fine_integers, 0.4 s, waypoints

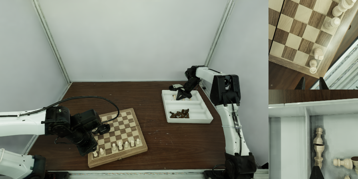R 473 -301 40, -5 45 -89, 100 -5 -8, 0. L 103 192 99, 14 -18 -97, -79 -61 0, 22. Camera -177 6 656, 78 0 -63, -1 -100 -1
47278,-30059,3964,-19989,-18698,-4019,0,10252,19238,9897,27151,-13281,3146,2179

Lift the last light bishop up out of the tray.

47858,-28846,4118,-19938,-19090,-4731,0,10262,19231,9920,27150,-13272,3157,2178
